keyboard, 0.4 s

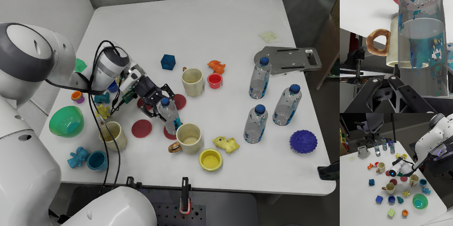R -119 722 468, 61 54 -58, 69 -1 72, 62. Camera 856, -14 83 54, 99 17 0

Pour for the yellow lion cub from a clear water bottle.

> x40
